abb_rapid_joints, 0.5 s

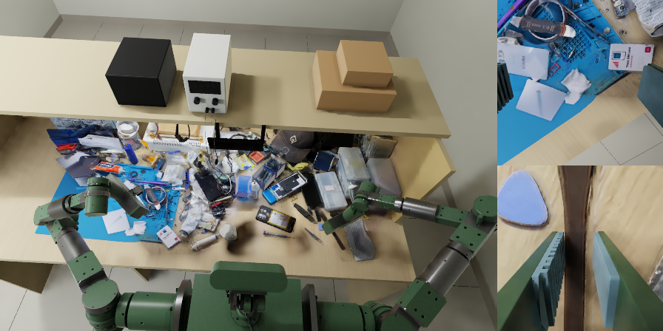R joints 22 48 -38 -109 96 58 33, 390 -360 16, 10 6 -99, 48 -88 -1, 19. L joints -157 -45 125 -140 -91 124 -40, 356 404 229, 27 -3 -96, -65 -75 -15, 86. Camera -108 11 1195, 56 0 -83, 4 -100 3
T_ROB_R: MoveAbsJ [21.7,48.5,-37.7,-109.2,95.6,57.7,33.3], vmax, fine, tool0;
T_ROB_R: g_MoveTo 19.2;
T_ROB_L: MoveAbsJ [-156.6,-44.9,125.3,-139.8,-90.6,123.8,-40.2], vmax, fine, tool0;
T_ROB_L: g_MoveTo 85.9;

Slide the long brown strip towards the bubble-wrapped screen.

T_ROB_R: MoveAbsJ [21.3,48.5,-37.8,-109.3,95.1,57.4,33.4], vmax, fine, tool0;
T_ROB_R: g_MoveTo 28.0;
T_ROB_L: MoveAbsJ [-156.9,-45.3,125.6,-139.5,-90.4,123.9,-40.3], vmax, fine, tool0;
